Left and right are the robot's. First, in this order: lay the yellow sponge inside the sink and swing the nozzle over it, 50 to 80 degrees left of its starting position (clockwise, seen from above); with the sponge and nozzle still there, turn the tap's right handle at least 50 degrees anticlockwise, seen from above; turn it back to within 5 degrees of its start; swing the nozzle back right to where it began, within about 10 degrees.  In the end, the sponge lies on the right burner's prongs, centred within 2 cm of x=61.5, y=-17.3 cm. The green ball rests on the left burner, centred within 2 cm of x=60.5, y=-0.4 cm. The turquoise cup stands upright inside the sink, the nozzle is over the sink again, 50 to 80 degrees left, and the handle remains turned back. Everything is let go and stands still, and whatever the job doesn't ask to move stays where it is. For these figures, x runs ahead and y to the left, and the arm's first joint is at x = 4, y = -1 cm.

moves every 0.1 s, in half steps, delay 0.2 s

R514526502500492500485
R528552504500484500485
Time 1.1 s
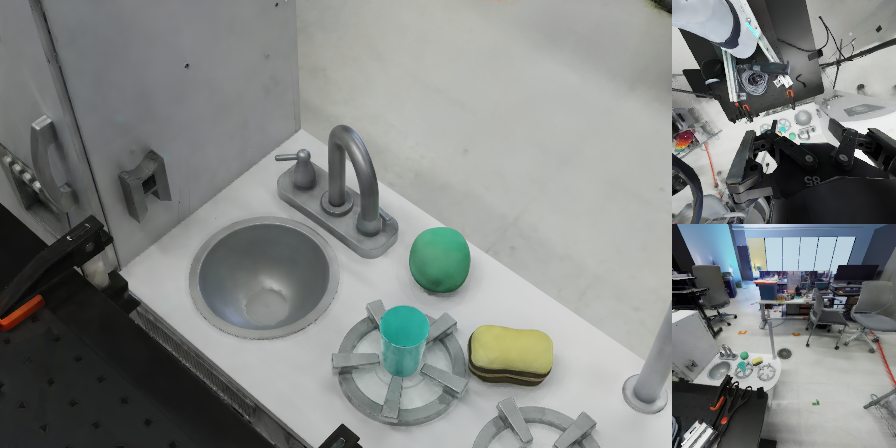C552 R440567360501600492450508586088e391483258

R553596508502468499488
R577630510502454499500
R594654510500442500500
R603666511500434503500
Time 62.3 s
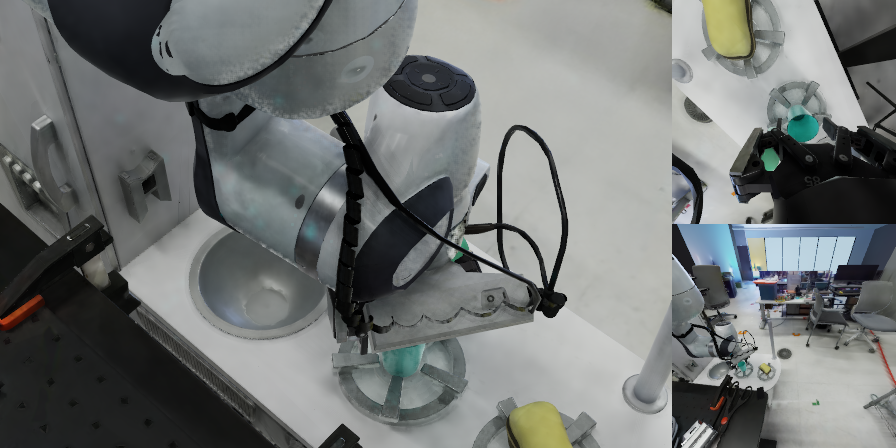C552 R518707379499600500403499476073e480547333

R503502498
R503502498
R502502496
hold
hold
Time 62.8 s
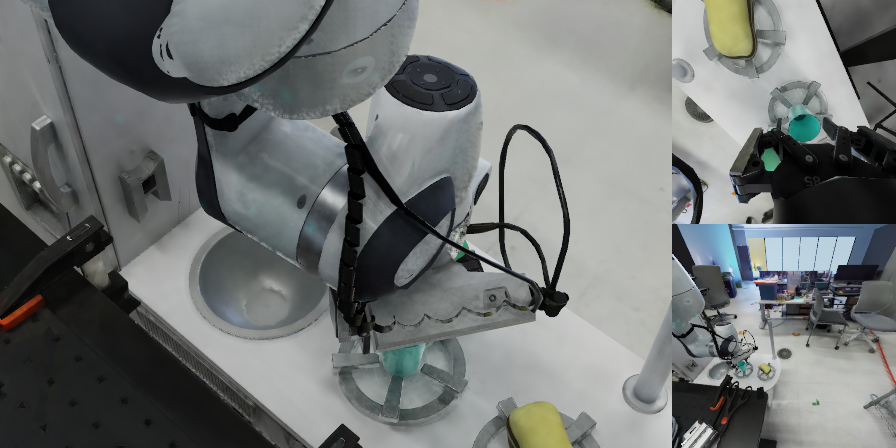C552 R519708379499600500403499476073e480547333

hold
hold
hold
hold
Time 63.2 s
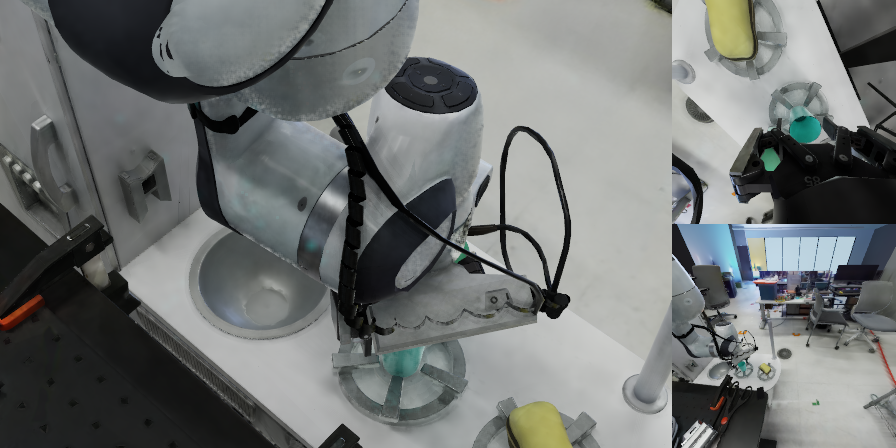C552 R519708379500600500403500475073e480547333

hold
hold
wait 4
R500498500500500500460
R500498500500500500460
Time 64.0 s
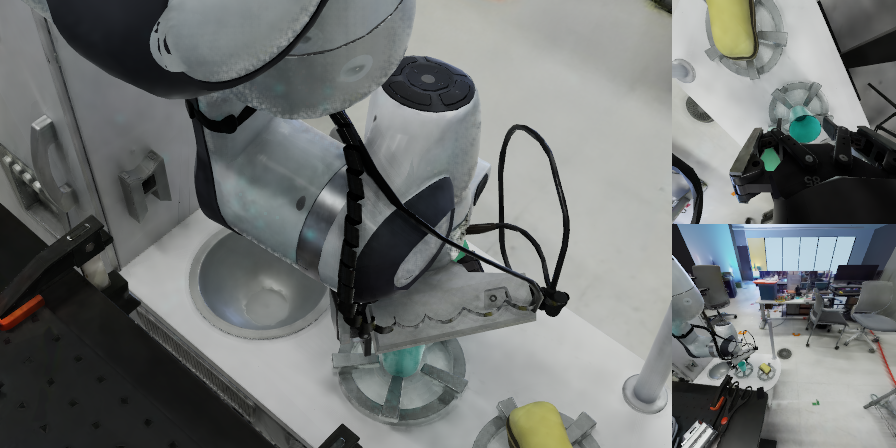C552 R519708379500600500403500475073e480547333

R500498500500500500460
R500498500500500500460
R500498500500500500460
R500498500500500500460
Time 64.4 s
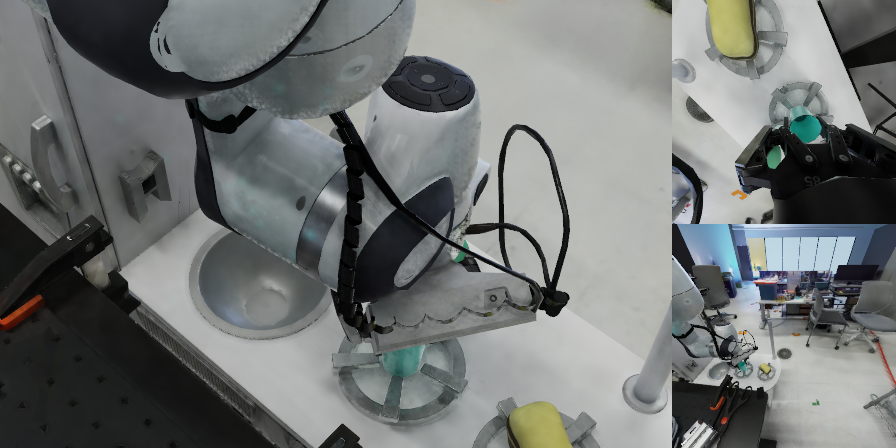C552 R519708379500600500403500475048e480547333

R500480500500500500460
R500464500500500500460
R488444507
R474428512
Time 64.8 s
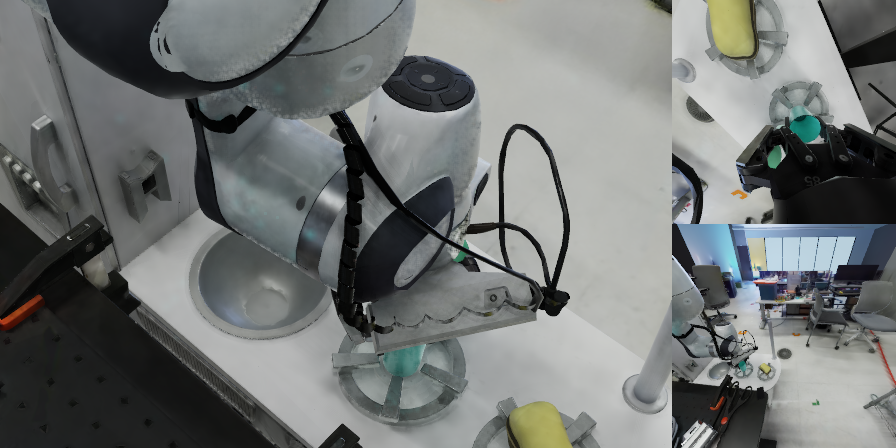C552 R519707379500600500403500475048e479546333

R433422534
R398424553
R363450571
R345478580
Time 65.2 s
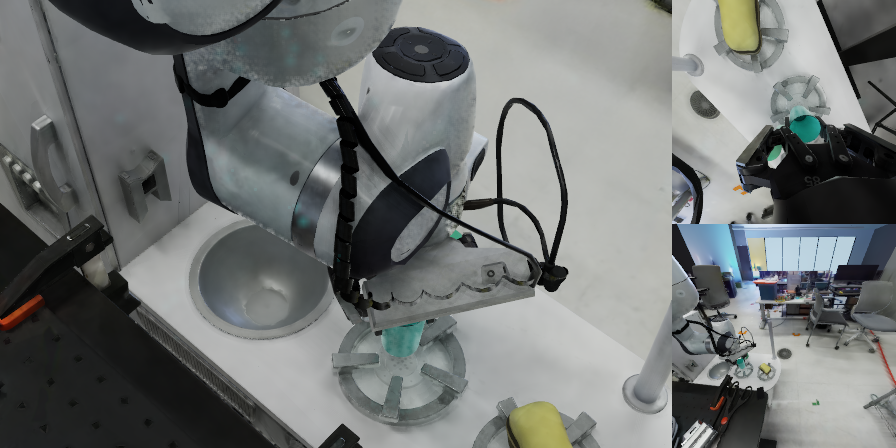C552 R516700384501600501403501474048e476541336

R354512575
R376540567
R408568558
R435592553
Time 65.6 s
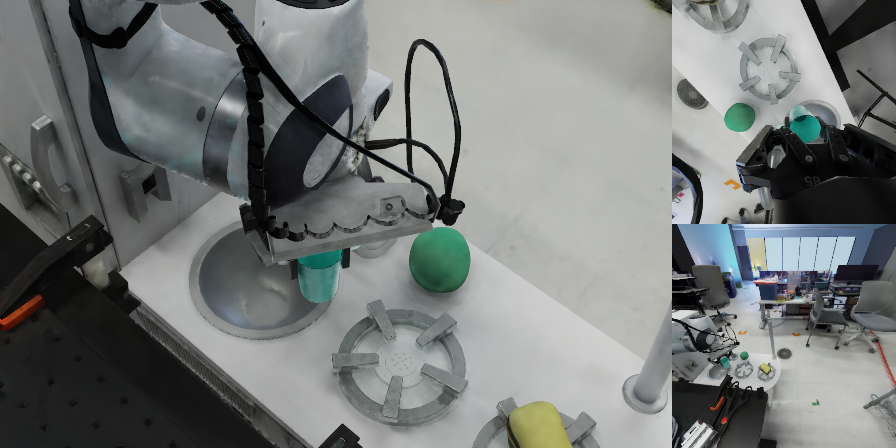C552 R492699398499600500404499473048e466540344

R462612550
R480622547
R496612535
R505598524
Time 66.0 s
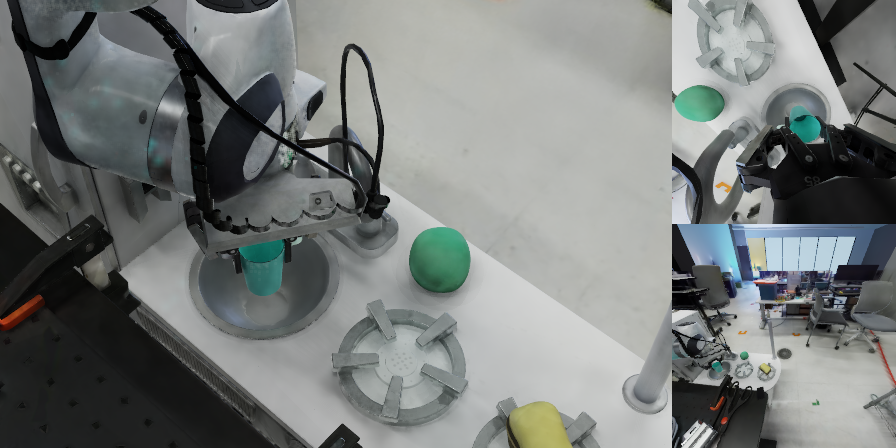C552 R482711404499600500404499474048e459549350

R512572516
R512552513
R510534513
R507522510
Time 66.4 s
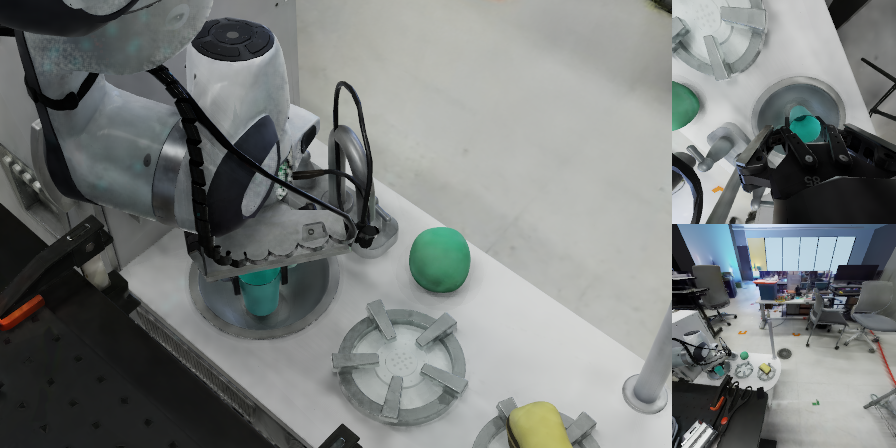C552 R482723406500600500404500474048e458561351

R505514506
R502510503
R501508502
R500506500
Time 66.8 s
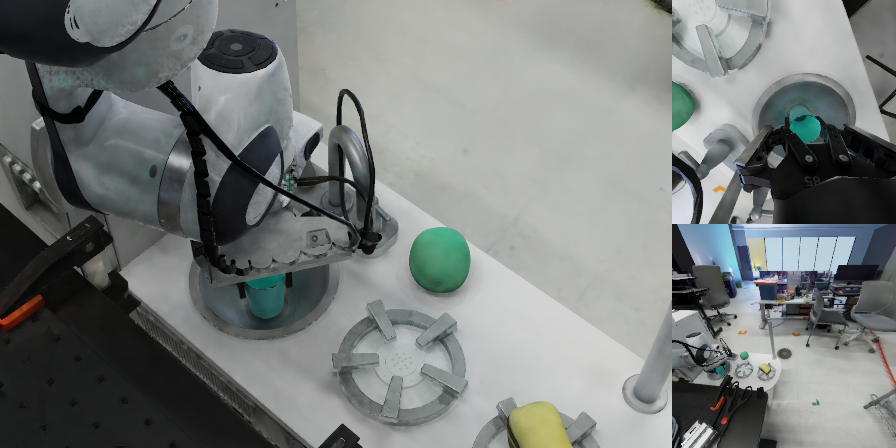C552 R483725407500600501403501474048e458564351

R499506498
R498504497
R499502498
hold
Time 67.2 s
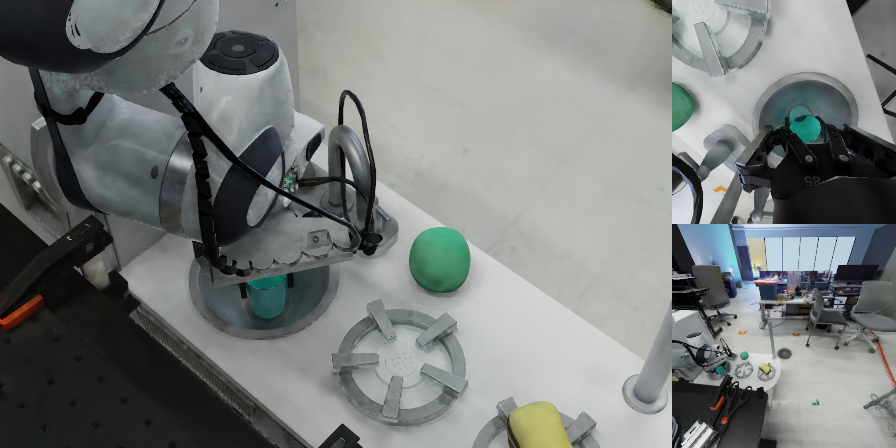C552 R483725407500600501403500475048e458565351

hold
hold
hold
hold
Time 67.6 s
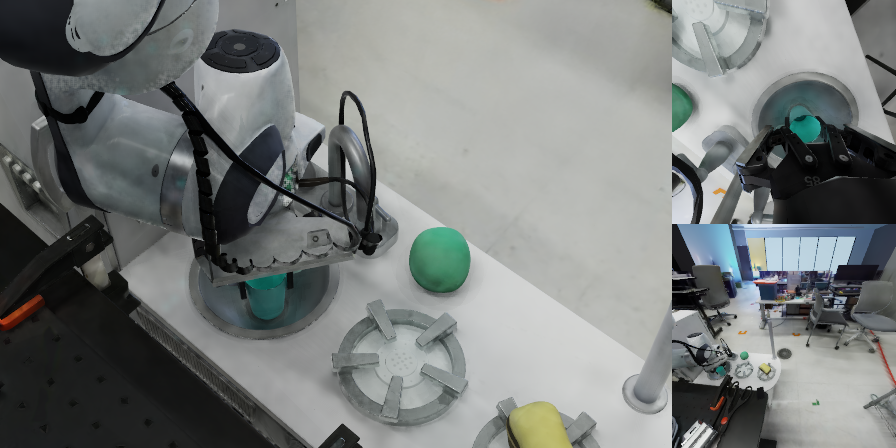C552 R483726408500600500403500475048e458566351

hold
R499500498500500500518
R499500498500500500518
R499500498500500500518
R499500498500500500517
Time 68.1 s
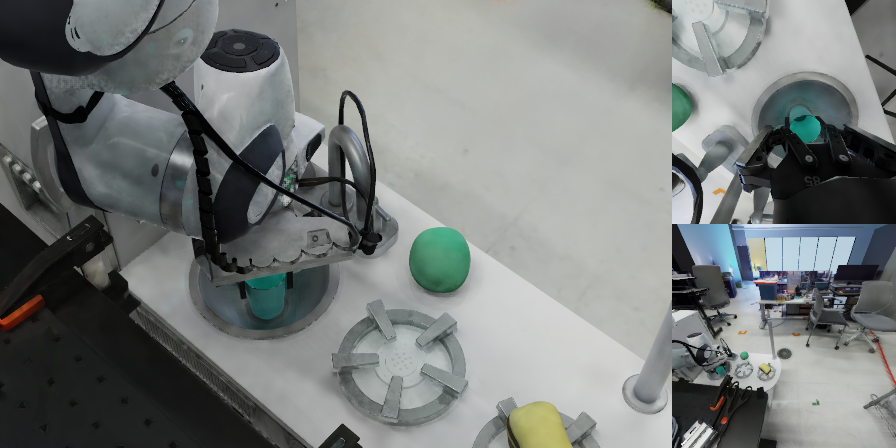C552 R483726408500600500403500475048e458566351

R499500498500500500509
hold
hold
hold
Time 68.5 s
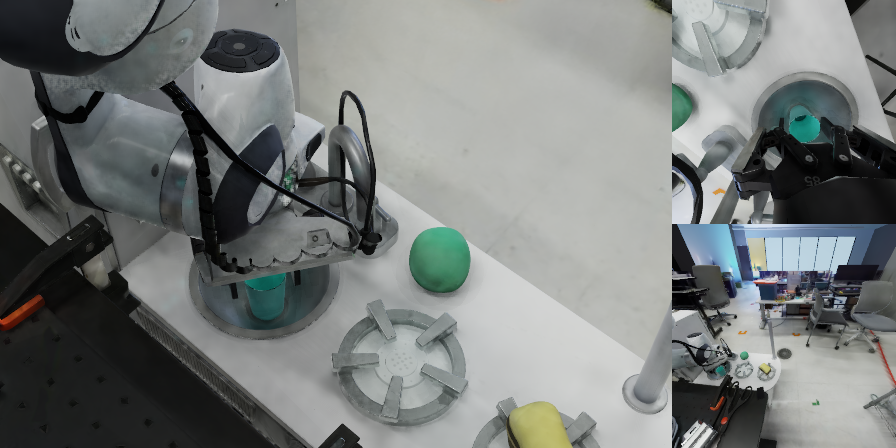C552 R483726408500600500403500475066e458565351

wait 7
R502482499
R500464500
R500444497
R500426497
R497396490
R496374481
R498344474
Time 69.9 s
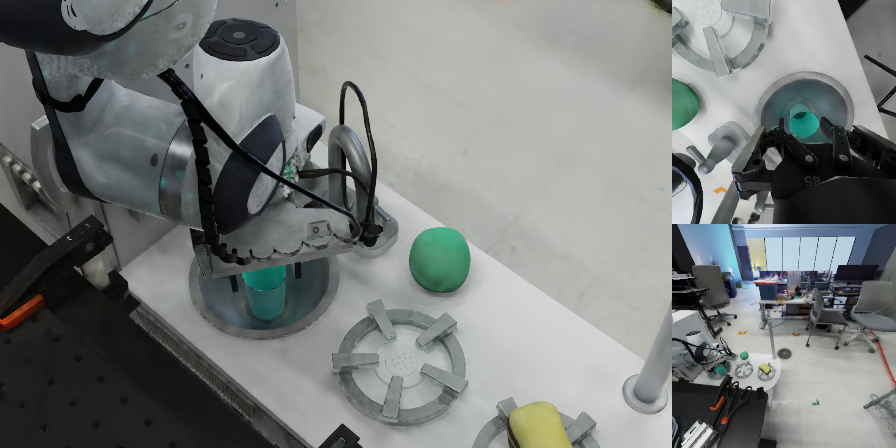C552 R483720408500600500403500475065e458559351

R500322470
R512306476
R520298480498498504500
R542306493496490511500
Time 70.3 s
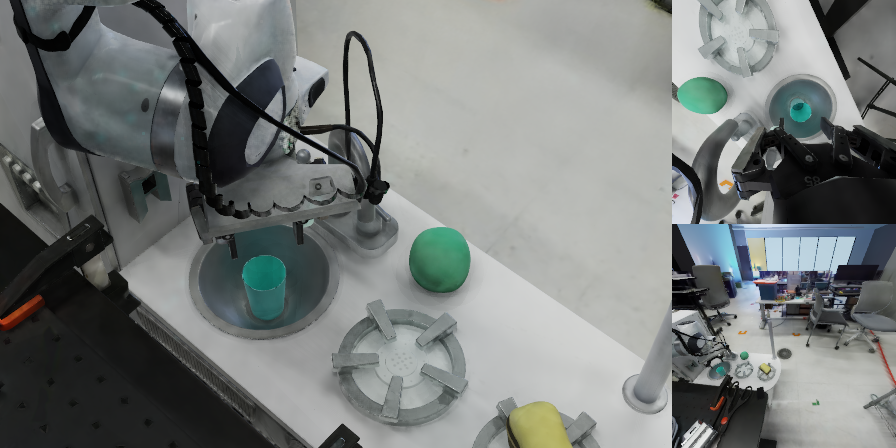C552 R485701408501600501403501475065e458542349

R560316508493482518500
R591368532494474522500
R616418553495470524500
R606494556497472520500
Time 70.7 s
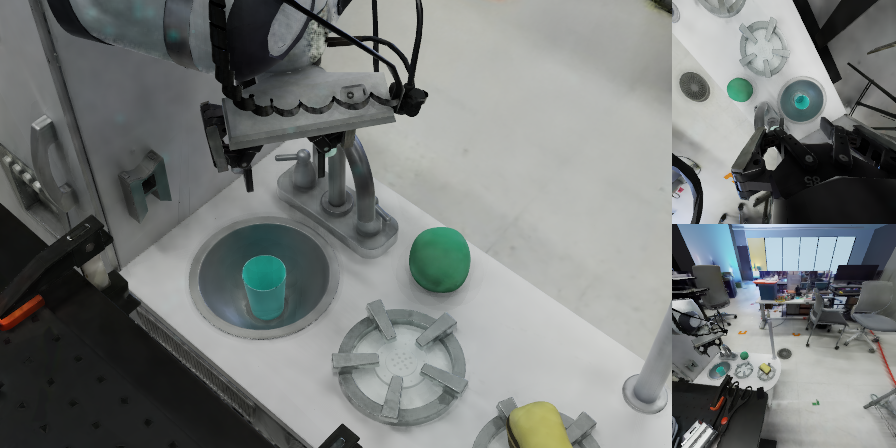C552 R493676409496600497404496472065e461527343

R586556556499476518500
R549592546501484512500
R523604538503488510500
R510582530505492506500
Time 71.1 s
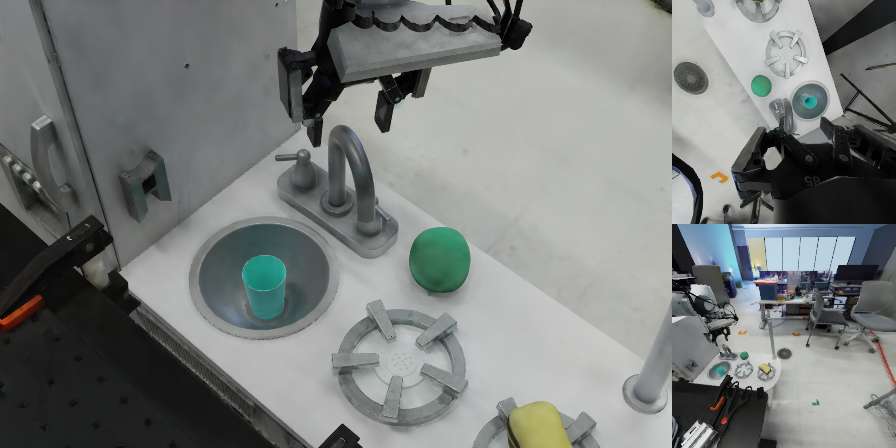C552 R507673414490599493408488462065e468531340

R511554524504494505500
R517526523504494502500
R518508521504494502500
R516500518504494502500
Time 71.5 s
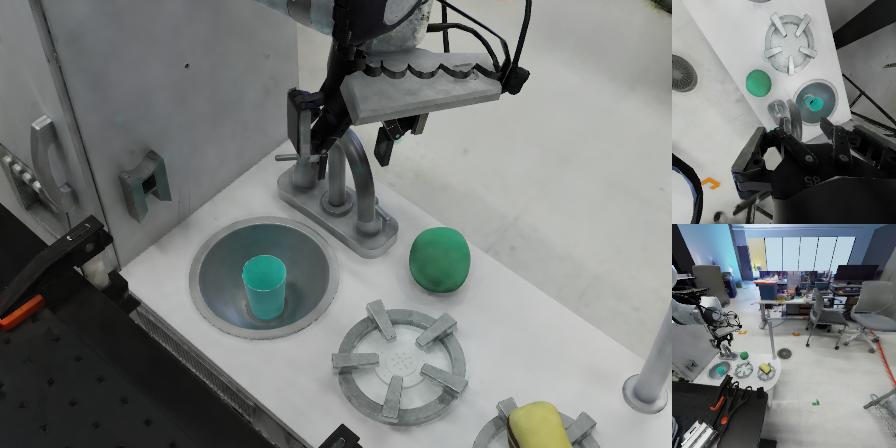C552 R506685415487599493409485461065e470542342

R513498515503494500500
R512498513503494500500
R511500512501494502500
R512500509
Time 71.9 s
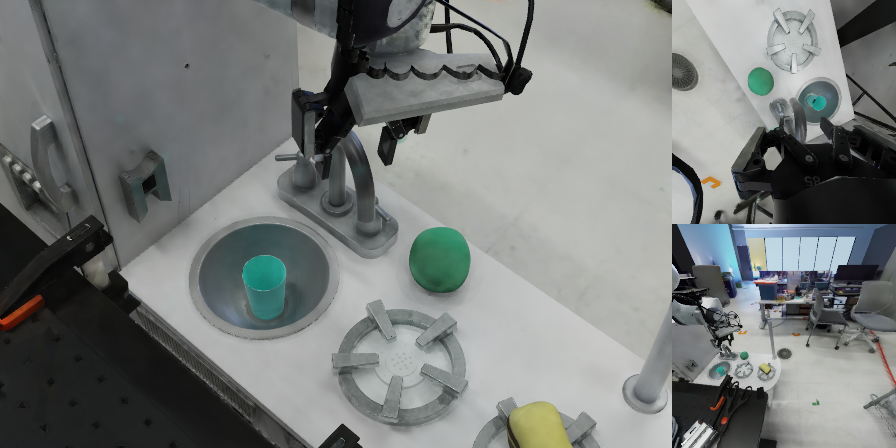C552 R507685416488599493409486461065e470543342

R510500507
R508500507
R504502502
hold
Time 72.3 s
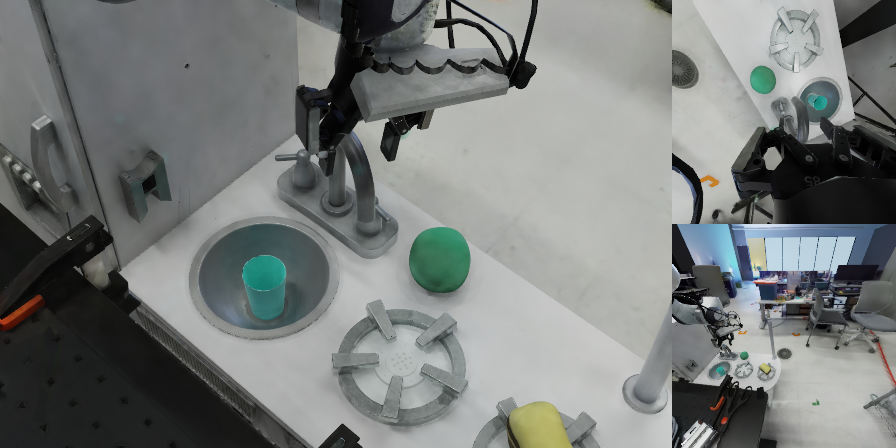C552 R508685417487599493410486459065e470544342

hold
hold
hold
hold
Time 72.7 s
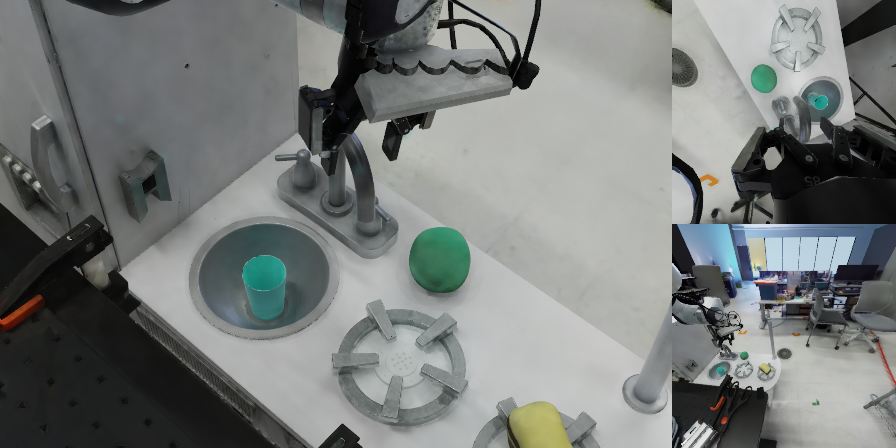C552 R508686418487599494410485459065e471545342

hold
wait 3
R500498497500500500460
R500498497500500500460
R499498498500500500460
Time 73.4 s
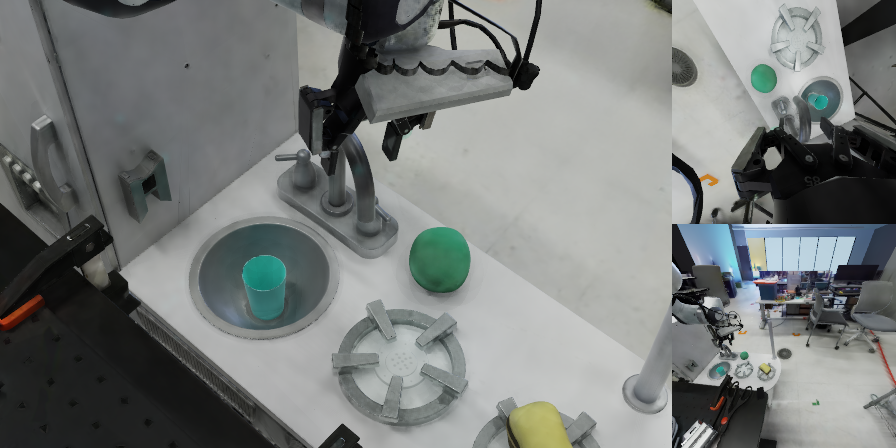C552 R508686418487599494410485459062e471545342

R499498498500500500460
R499498498500500500460
R499498498500500500466
R499498498500500500475
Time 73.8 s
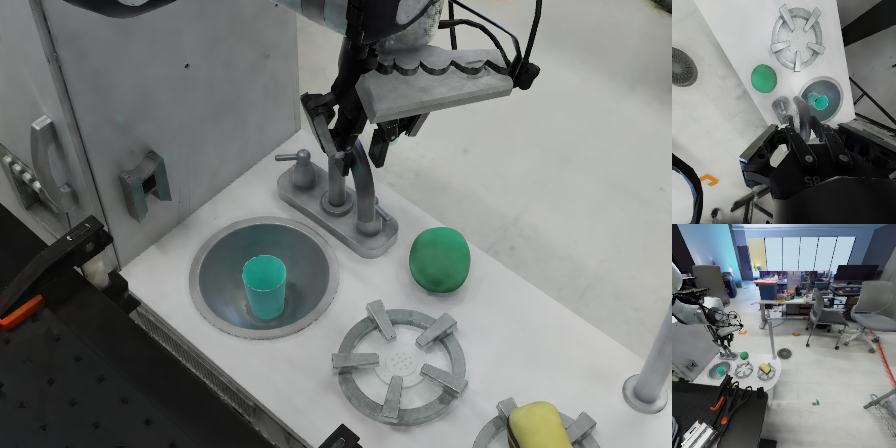C552 R508686418487599494410485459026e471545342

R499498498500502500480
R499498498500502500480
R499498498500502500480
hold
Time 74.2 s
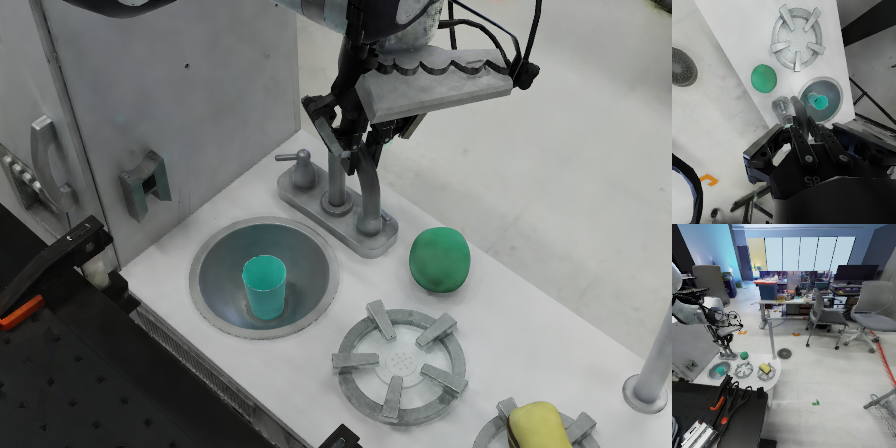C552 R508686418487599494410485459021e471545342

hold
hold
hold
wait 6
R496498498502516499490
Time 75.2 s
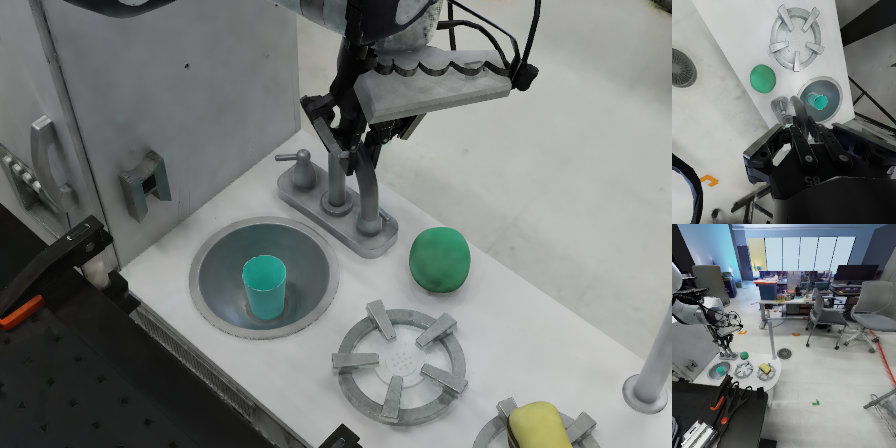C552 R507686417486599494410485459021e471545342

R486498495502534499490
R478498494502556499490
R471498494502570499490
R466498498502580499490
R464498499500584497490
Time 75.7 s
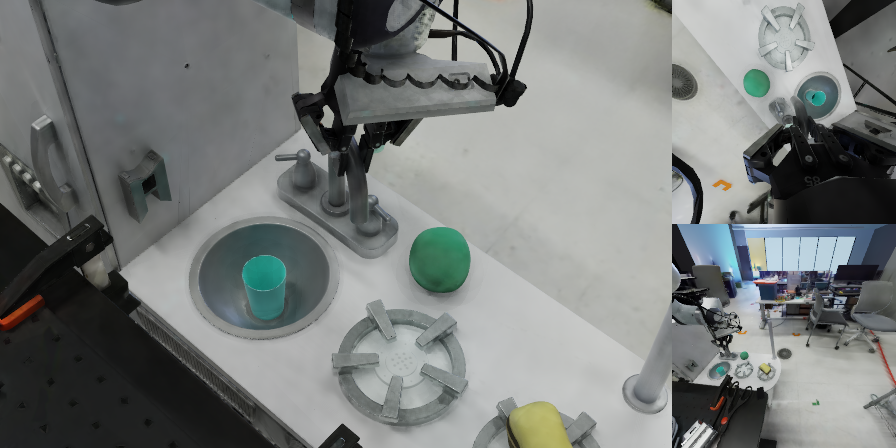C552 R504686417485599497403485480021e470542342

R464498505500586497490
R464498509499586496490
R468498511499582496490
R470498513499578496490
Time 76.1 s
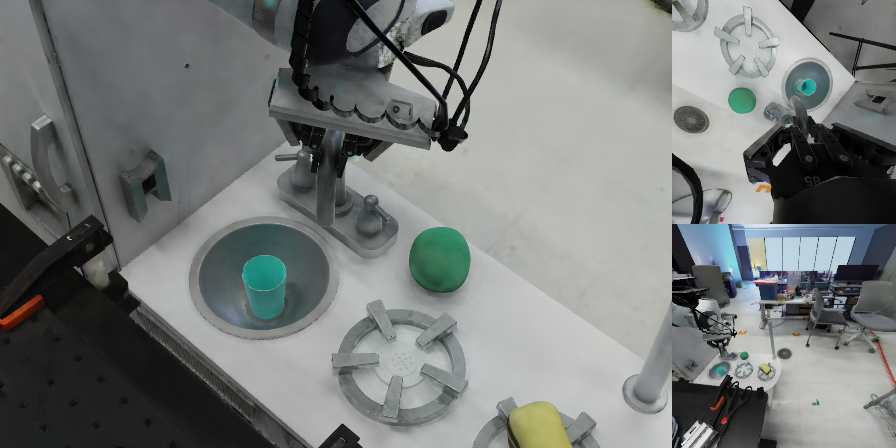C552 R499686417485599503404484522021e467538343

R478498511499564496490
R484498509499552498490
R490498507499536498490
R495498504499526498490
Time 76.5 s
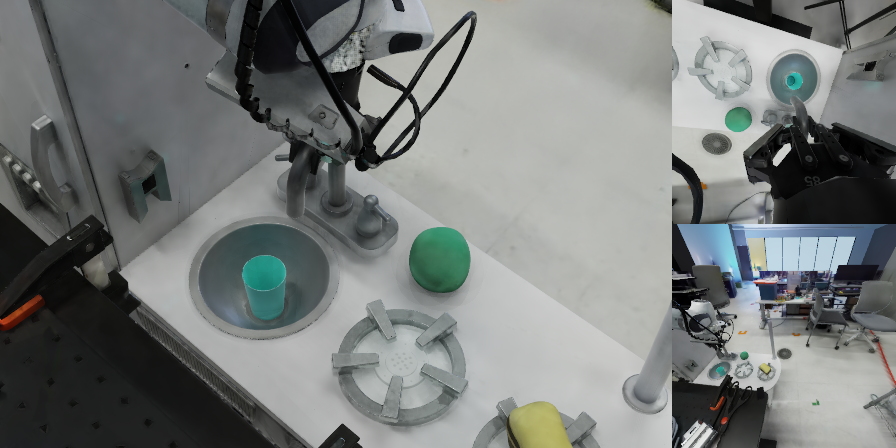C552 R494685419487599508417485554021e463536345

R498498501499518498490
R499498498499514498490
R500498497499508498490
R502498496
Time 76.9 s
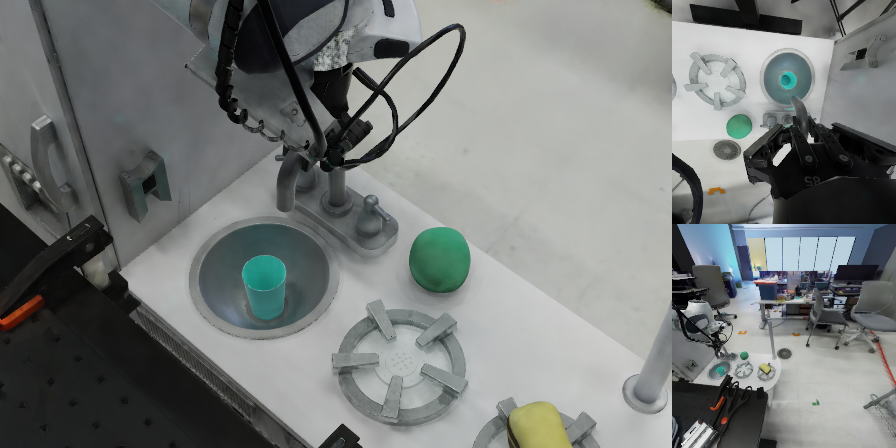C552 R493685420488599509423485562021e462536346

R502498496
R502498496
R502498496
R504498495
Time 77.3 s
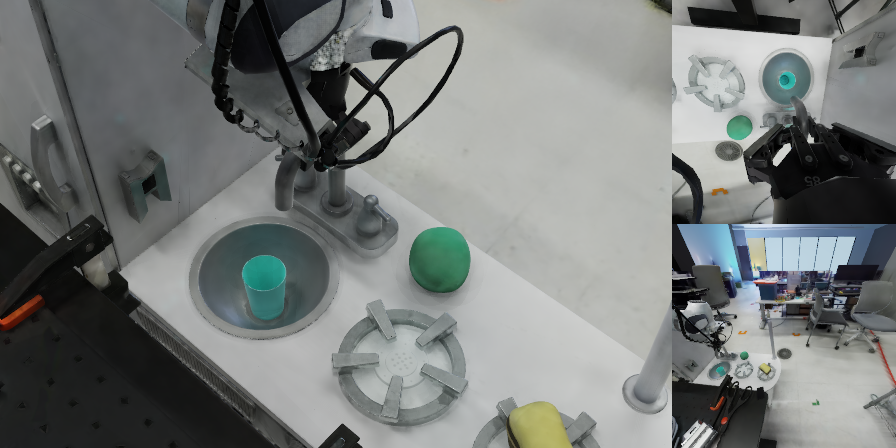C552 R493685420488599510425485564021e461536347

R504498495
R504498495
R504498495
R504498495
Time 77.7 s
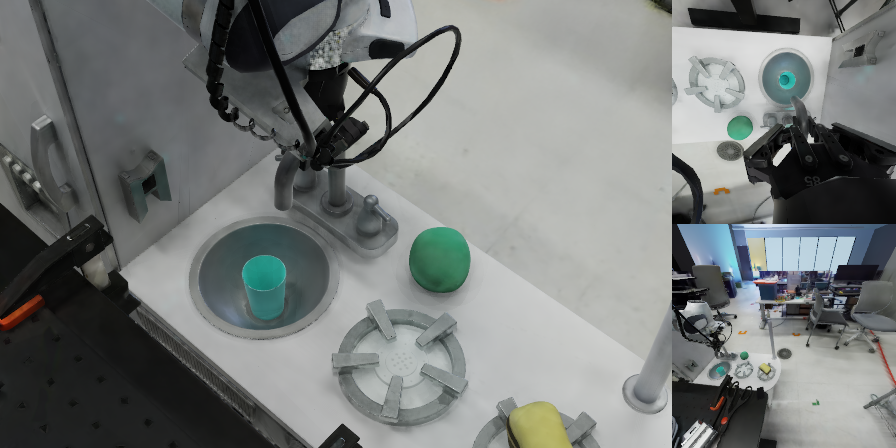C552 R493685421489599509425486564021e460536347

R504498495500500500540
R504498495500500500540
R504498495500500500540
R498498504500500500540
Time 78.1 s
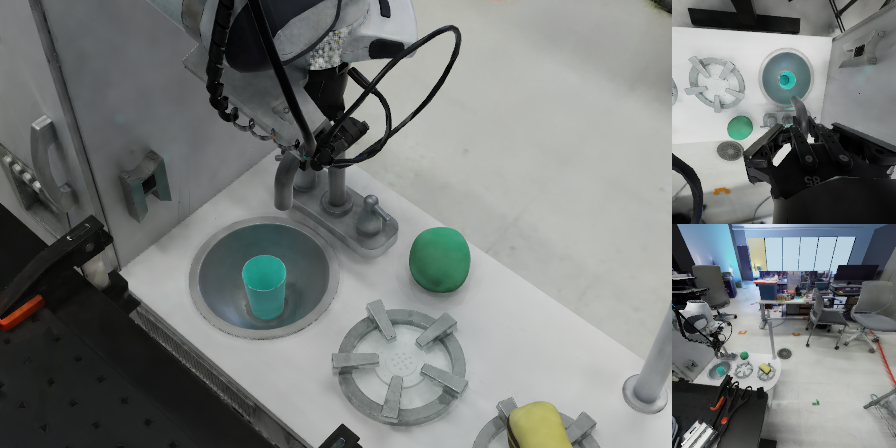C552 R494685419489599509425486565030e460535347

R491502512501498502540
R491504514501498502540
R491506512501498502532
R493506510501498502524
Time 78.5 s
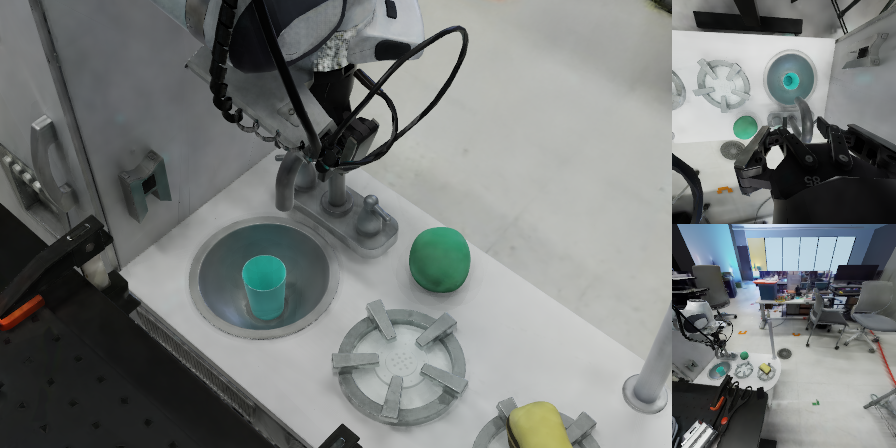C552 R494684419490599508425487565064e460534347

R499506508501500502515
R502506506500500500507
R504506505
R505506504
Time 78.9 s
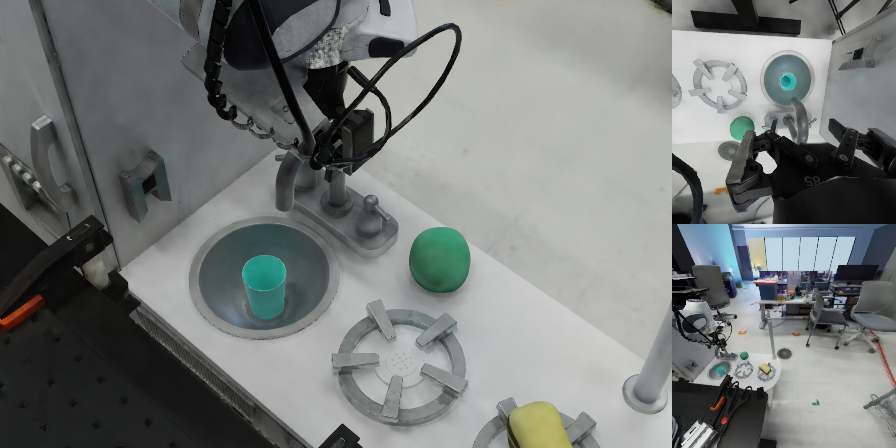C552 R493684419489599509425486564088e460534347

R505506504
R505506504
R504506502
R503506500
R502504499
hold
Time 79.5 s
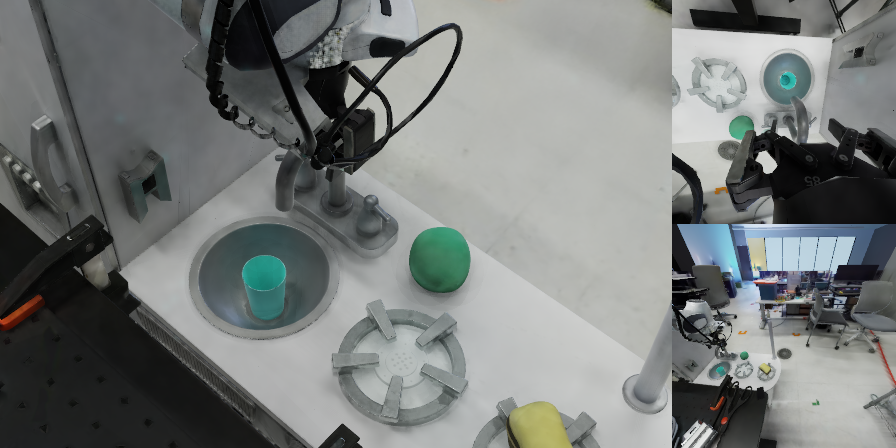C552 R493685420489599509425486564088e460535347

hold
R502470499
R502442499
R544424482
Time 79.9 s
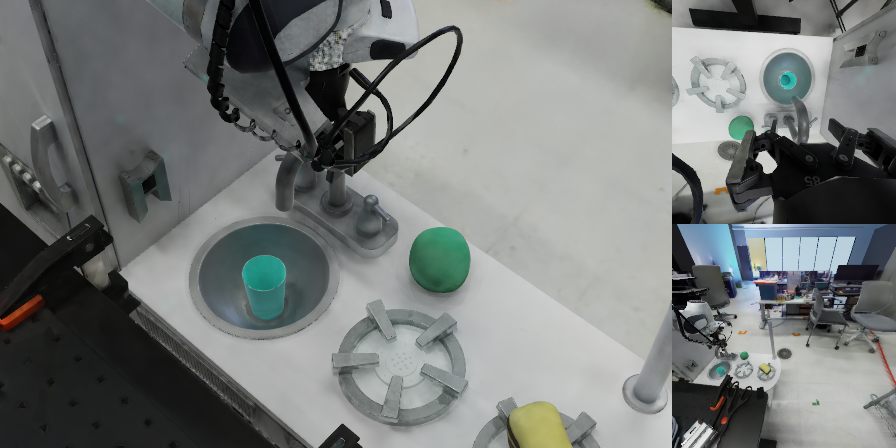C552 R494685420490599509425486564088e460535347

R585412464
R623452444498504501500
R643498434497506500500
R637556436492526496500
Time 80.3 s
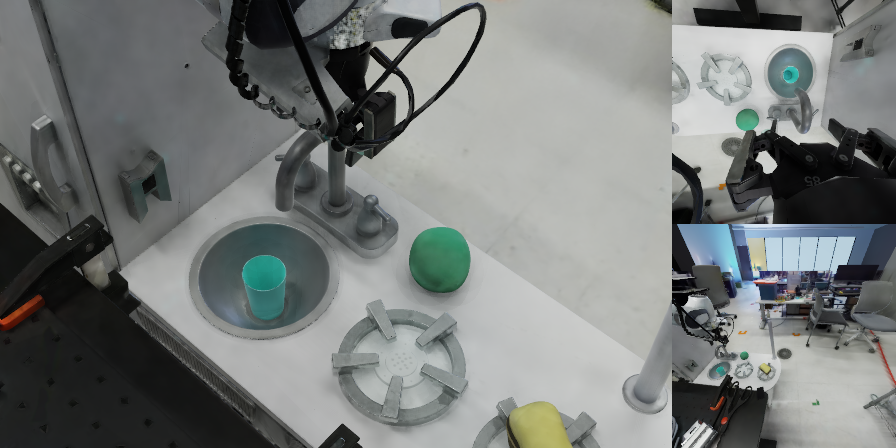C552 R503677419490599509426487566088e462533345

R621600448487546490500
R587616470484552489500
R560616493486552488500
R538592507491540492500
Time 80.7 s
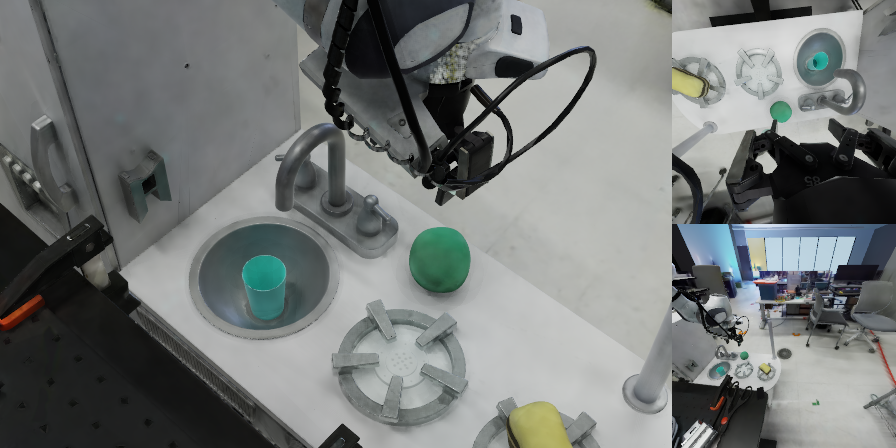C552 R524685407495600505440493579088e468539342

R528570514492530493500
R522544513495520496500
R520526510498514497500
R516516508499510498500
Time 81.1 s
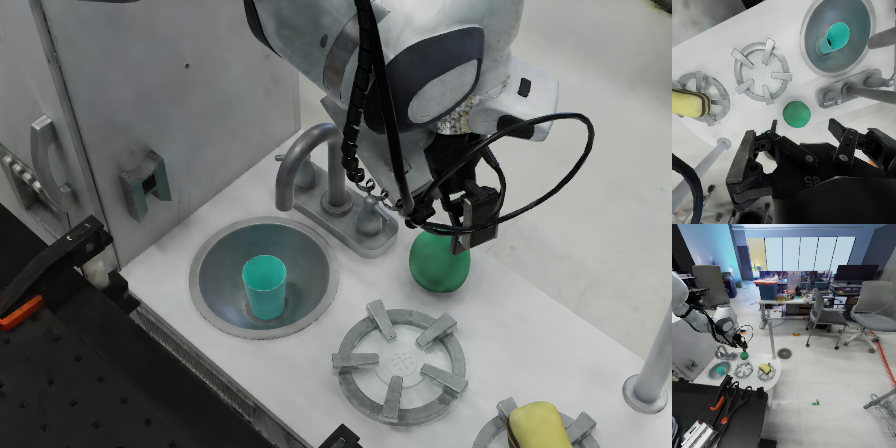C552 R528697407499600501454499589088e467552345

R512514503500508500500
R507510502
R504508502
R501506502
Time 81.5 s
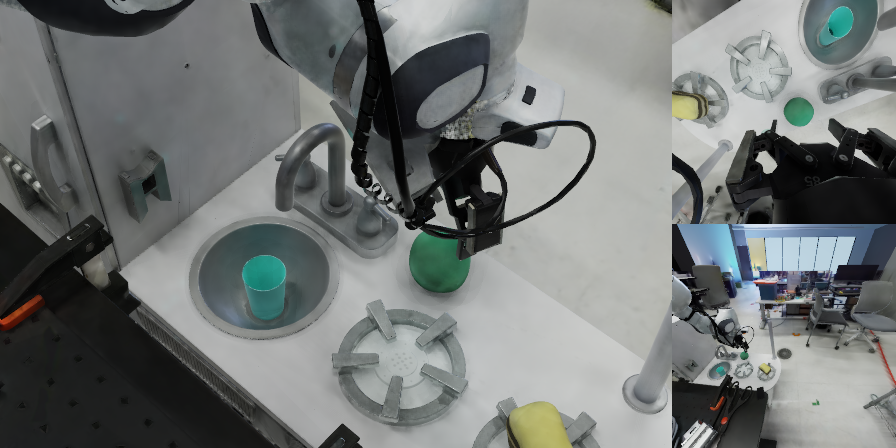C552 R530699407500600500458500591088e467557346

hold
hold
hold
hold
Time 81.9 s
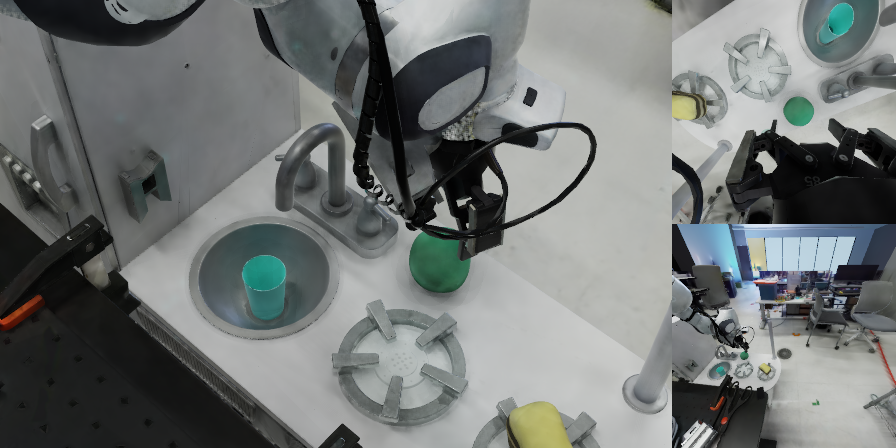C552 R531700408500600500458500591088e467558346

hold
hold
hold
hold
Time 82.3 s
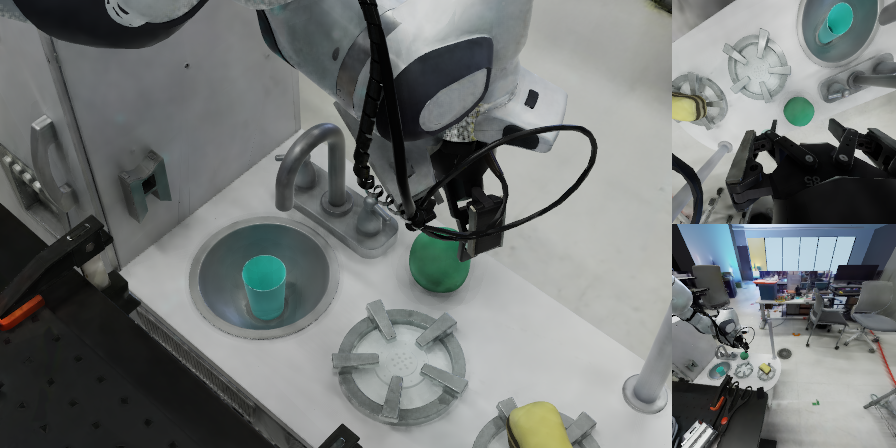C552 R531700408500600500459499591088e467558346

R498526501
R499552506
R501574504
R504586505
R505576504
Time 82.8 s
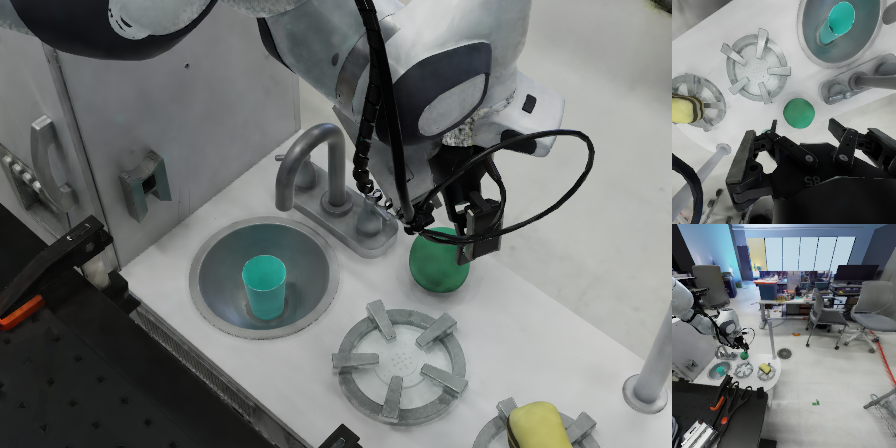C552 R530704408499600500459500591088e467562345

R509560506
R510538507
R513520508
R513506508
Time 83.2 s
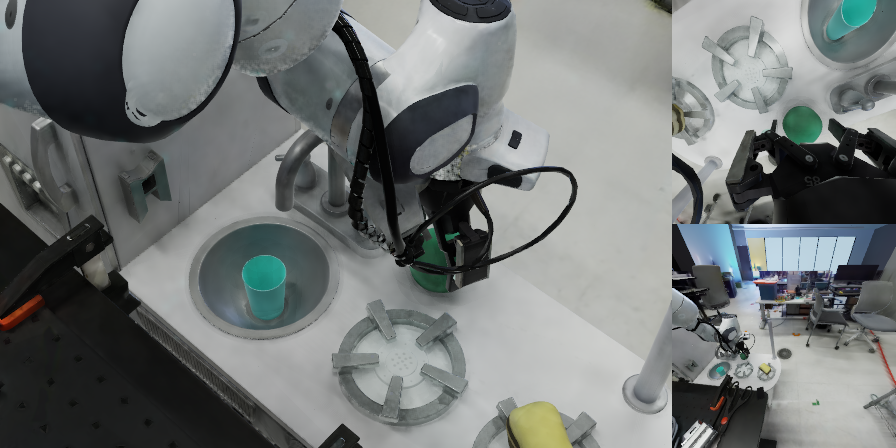C552 R529715407500600499458500591088e466572344

R512500503
R511498502
R509500498
R508500497
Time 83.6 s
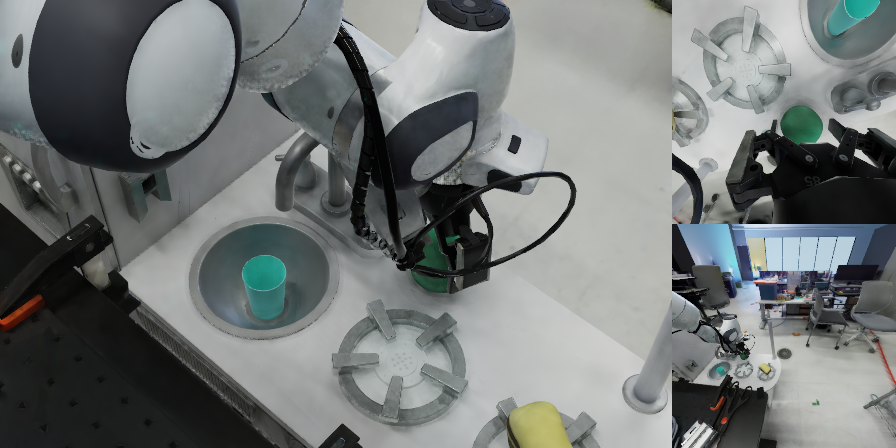C552 R530715408500600500458500591088e466575344

R505502496
R503502498
hold
hold
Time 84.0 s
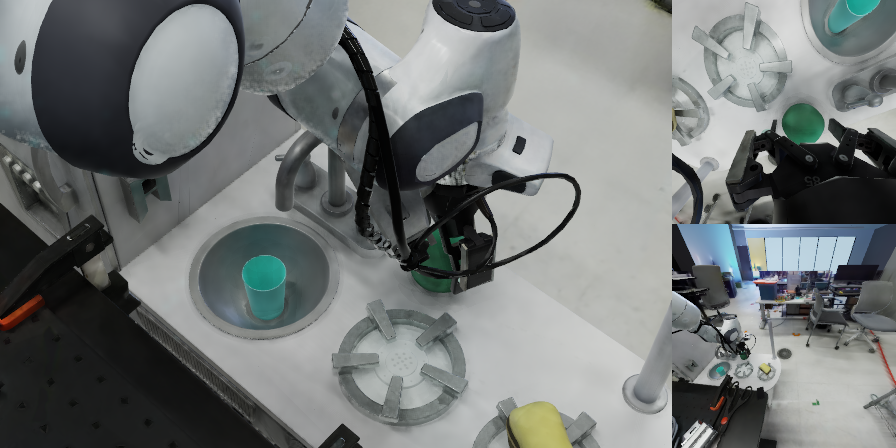C552 R531715408500600500459500591088e466576343

hold
hold
hold
hold
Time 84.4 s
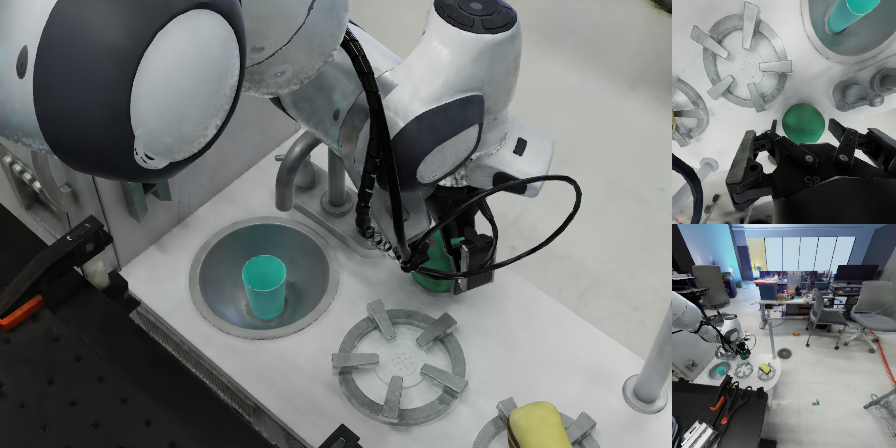C552 R530716408500600501459499591088e467576343

hold
hold
hold
hold
